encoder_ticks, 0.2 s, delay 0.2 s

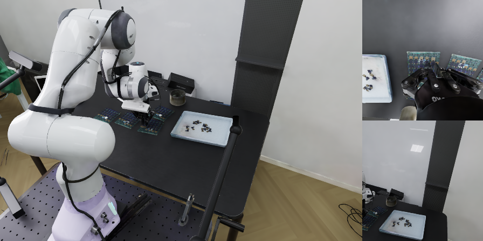R joints 12 45 2 -113 -3 157 10, 564 142 31, -2 -1 -100, -9 100 0, 16. Camera -285 -437 862, 71 31 -63, 39 -92 -1
2181,2555,2073,757,2013,3834,2167,16

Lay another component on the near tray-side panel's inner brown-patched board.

2186,2561,2069,754,2019,3855,2167,0
